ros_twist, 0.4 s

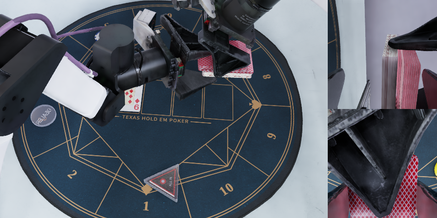R 389 -58 142, -2 56 -83, 100 1 -2, 63. L 392 -52 120, 48 -87 -9, 2 -9 100, 80. Camera -127 16 731, 56 2 -83, 4 -100 0

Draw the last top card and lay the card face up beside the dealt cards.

right_twist: {linear: {x: 0.000, y: 0.000, z: 0.000}, angular: {x: 0.00, y: 0.00, z: 0.00}}
right_gripper: {position: 0.056}
left_twist: {linear: {x: 0.003, y: -0.021, z: 0.025}, angular: {x: -0.01, y: -0.02, z: 0.00}}
left_gripper: {position: 0.064}
